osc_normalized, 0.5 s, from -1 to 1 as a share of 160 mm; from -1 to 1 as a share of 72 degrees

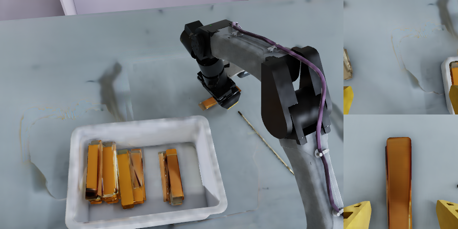R 458 -156 28, 19 -31 -93, -86 -51 -1, 61. L 271 350 305, 47 -1 -88, -1 -100 0, 93. Camera -115 -2 703, 60 -2 -80, -2 -100 1

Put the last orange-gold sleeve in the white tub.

[-0.005, 0.001, -0.042, -0.005, 0.005, -0.002, -0.32, 0.000, 0.000, 0.000, 0.000, 0.000, 0.000, -1.00]
